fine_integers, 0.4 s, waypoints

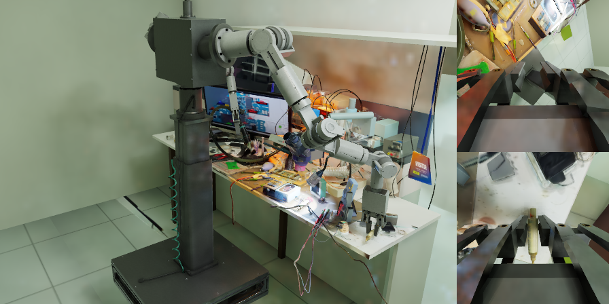R 468 -711 37, 18 6 -98, 32 -95 0, 17. L 401 113 269, -17 -46 -87, -57 -67 46, 26. Base. Camera -861 -1522 907, 56 76 -34, 81 -59 0
46769,-71090,3651,-30560,-4945,-2863,1721,40136,11307,26929,24887,-8594,-179,2579,0,0,0

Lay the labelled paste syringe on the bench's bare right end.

47008,-71194,3234,-30560,-4945,-2863,1055,40158,11314,26928,24888,-8593,-177,2502,-2,-2,-2
